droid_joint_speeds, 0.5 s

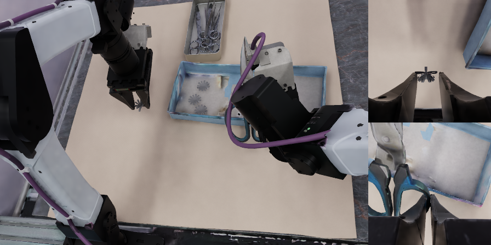R joints 60 102 60 -1 33 25, 284 41 84, 76 27 -59, 35 -94 2, 8. L joints 5 101 71 -53 -1 -3, 299 329 63, 8 1 -100, 13 -99 0, 28. Camera -82 -29 703, 45 32 -84, 24 -94 -23

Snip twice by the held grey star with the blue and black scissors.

[-0.33, 0.75, 1.37, -1.40, -0.62, 0.05, 1.00, -0.01, 0.12, 0.01, -0.01, -0.01, 0.00, 0.69]
